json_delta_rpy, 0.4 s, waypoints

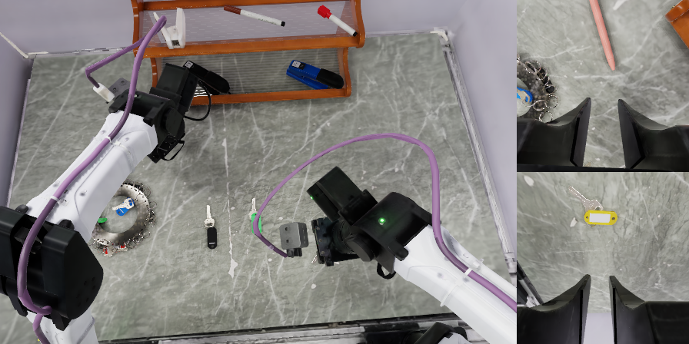R 216 -185 100, 5 6 -100, 100 8 5, 24. L 449 200 74, 35 47 -81, 74 -67 -7, 36. Camera 147 -5 748, 31 -1 -95, -7 -100 -1

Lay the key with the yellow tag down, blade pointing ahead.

{"right": {"position": {"x": -34.1, "y": 54.3, "z": -45.8}, "rotation": {"roll": -3.2, "pitch": 2.6, "yaw": 43.2}, "grip": 0.26}, "left": {"position": {"x": 42.0, "y": 45.7, "z": -6.1}, "rotation": {"roll": 4.9, "pitch": -8.7, "yaw": 17.9}}}
